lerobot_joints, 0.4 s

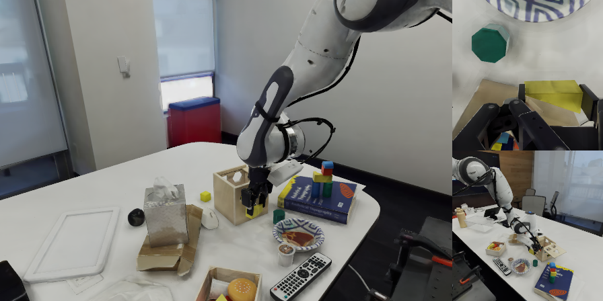R joints -12 54 -3 -102 10 161 -22, 624 -169 70, 9 0 -100, 5 100 0, 59. Camera 154 534 599, 60 -71 -36, -77 -64 -2
{"j1.pos": -11.6, "j2.pos": 54.1, "j3.pos": -3.4, "j4.pos": -101.9, "j5.pos": 10.4, "j6.pos": 161.2, "j7.pos": -21.7, "grip.pos": 68}

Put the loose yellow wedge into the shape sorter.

{"j1.pos": -6.9, "j2.pos": 42.3, "j3.pos": -9.2, "j4.pos": -101.3, "j5.pos": 10.1, "j6.pos": 145.0, "j7.pos": -11.9, "grip.pos": 22}
